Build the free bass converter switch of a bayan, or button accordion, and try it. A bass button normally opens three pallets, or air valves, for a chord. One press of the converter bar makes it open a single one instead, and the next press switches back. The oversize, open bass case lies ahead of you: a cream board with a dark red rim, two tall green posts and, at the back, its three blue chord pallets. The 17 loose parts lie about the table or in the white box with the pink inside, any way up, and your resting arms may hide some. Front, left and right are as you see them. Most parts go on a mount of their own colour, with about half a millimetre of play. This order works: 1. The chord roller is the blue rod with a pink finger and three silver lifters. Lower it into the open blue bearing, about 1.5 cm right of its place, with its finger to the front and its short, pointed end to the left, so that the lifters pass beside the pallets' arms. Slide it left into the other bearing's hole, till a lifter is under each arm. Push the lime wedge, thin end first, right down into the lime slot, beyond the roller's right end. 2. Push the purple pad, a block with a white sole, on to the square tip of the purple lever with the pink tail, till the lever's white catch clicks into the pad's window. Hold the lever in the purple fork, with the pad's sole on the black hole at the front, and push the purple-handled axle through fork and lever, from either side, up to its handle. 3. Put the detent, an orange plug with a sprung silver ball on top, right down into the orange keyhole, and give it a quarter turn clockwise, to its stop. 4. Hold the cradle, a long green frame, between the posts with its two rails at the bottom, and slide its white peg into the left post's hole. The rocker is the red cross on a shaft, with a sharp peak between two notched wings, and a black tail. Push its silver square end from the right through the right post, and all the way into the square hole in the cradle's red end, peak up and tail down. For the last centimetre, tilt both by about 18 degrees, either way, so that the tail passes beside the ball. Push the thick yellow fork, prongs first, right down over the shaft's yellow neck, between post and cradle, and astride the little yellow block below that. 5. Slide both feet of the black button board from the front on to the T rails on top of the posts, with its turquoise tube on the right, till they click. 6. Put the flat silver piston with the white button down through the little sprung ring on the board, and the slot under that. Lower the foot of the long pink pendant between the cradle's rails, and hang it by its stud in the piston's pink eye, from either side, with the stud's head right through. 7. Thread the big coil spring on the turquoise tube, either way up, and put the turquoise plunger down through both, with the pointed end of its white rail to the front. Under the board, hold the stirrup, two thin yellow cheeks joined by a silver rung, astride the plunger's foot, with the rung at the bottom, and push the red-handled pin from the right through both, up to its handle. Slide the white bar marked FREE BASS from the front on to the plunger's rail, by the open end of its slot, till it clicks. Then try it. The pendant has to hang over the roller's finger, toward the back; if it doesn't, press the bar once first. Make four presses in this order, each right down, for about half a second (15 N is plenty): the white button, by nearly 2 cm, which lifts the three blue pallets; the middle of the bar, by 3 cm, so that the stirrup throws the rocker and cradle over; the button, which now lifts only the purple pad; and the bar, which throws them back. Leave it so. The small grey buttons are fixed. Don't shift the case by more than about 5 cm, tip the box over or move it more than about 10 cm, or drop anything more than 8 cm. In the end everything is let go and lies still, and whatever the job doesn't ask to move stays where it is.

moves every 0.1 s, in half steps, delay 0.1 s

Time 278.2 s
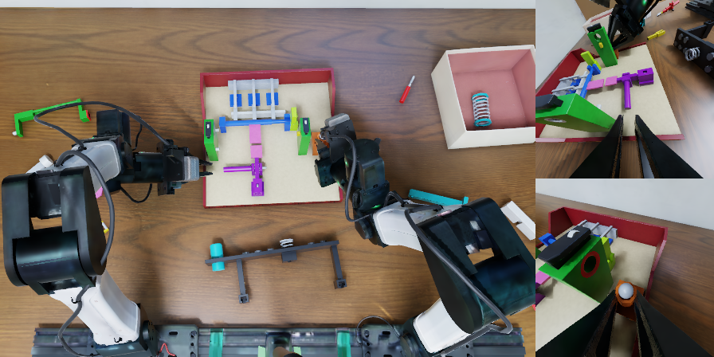C572 R530709344468549581593498537023 L469709324588545517504527404016

R502502500501544506490
R502502500501544506490
R500502502501544506490
R500502502501546506490
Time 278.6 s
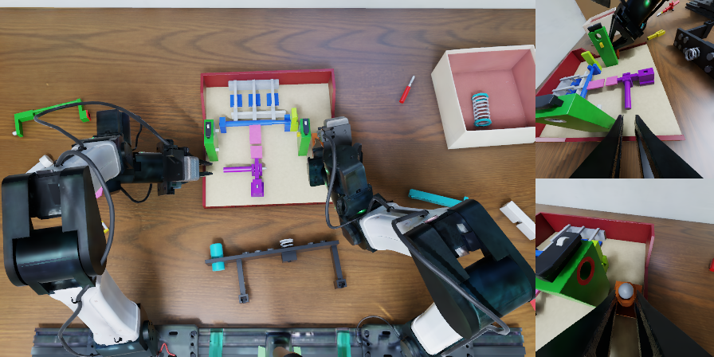C572 R530709343485549586598499518023 L469709324588545517504527404016

R500502502503546507490
R500502502503534507490
R500502502505522505490
R500502502503514503490
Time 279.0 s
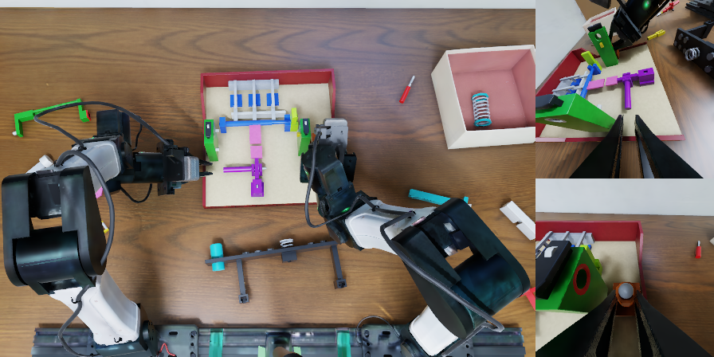C572 R530709343499549587600500502023 L469709324588545517504527404016

R500502502503512503490
R500502502503512503490
R500502502503512503490
R500502502503512503490
R500502502503512503490
R500502502503512503490
R500502502503512503490
R500502502503512503490
R500502502503512503490
R500502502503512503490
R500502502503512503514
R498502502503512503511
R498502502503512503509
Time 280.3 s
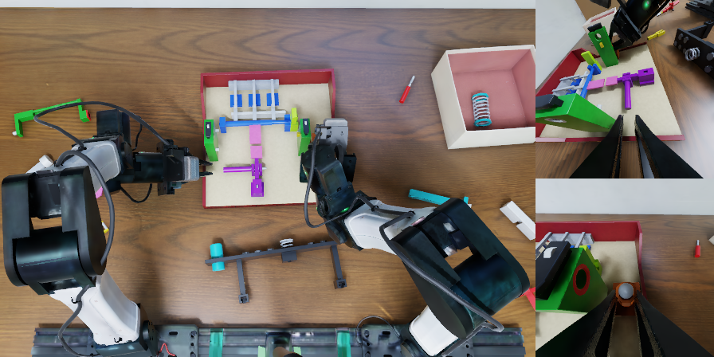C572 R530709343501549587600500499028 L469709324588545517504527404016

R495504505
R496506507
R494506507
R493496494
